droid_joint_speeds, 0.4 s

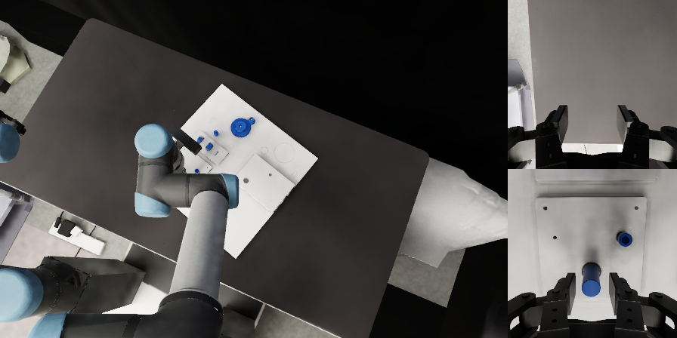R joints -158 -72 116 -134 -90 39, 425 66 56, -1 0 -100, -30 -95 0, 31. L joints -165 -98 123 -115 -90 14, 350 480 185, 0 0 -100, 0 -100 0, 44. Camera 269 -231 1130, 22 9 -97, 39 -92 0

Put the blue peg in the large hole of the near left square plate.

[0.00, -0.07, -0.03, 0.08, 0.00, 0.00, 0.47, 0.00, 0.00, 0.00, 0.00, 0.00, 0.00, 0.48]
